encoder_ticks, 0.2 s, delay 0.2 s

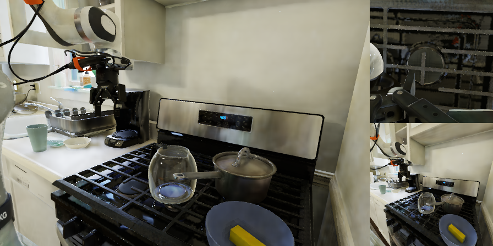R joints 3 -16 14 -140 -2 112 17, 370 96 252, -19 -15 -97, -3 99 -15, 88. Camera -78 -452 390, 85 47 -22, 49 -87 4
2084,1862,2207,450,2024,3319,2240,88

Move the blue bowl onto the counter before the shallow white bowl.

2064,1785,2158,373,1997,3341,2149,82
